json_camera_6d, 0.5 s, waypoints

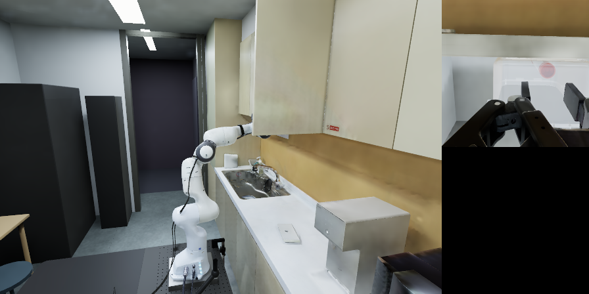R 526 -181 1407, 96 2 26, -25 -20 95, 42. Camera 863, 0 -98 -21
{"arm": {"position": [0.526, -0.181, 1.407], "rotation": [-0.076, 0.979, 0.187, -0.254, -0.200, 0.946], "gripper": 0.042}}

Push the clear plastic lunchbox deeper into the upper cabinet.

{"arm": {"position": [0.552, -0.196, 1.415], "rotation": [-0.046, 0.980, 0.195, -0.260, -0.200, 0.945], "gripper": 0.042}}
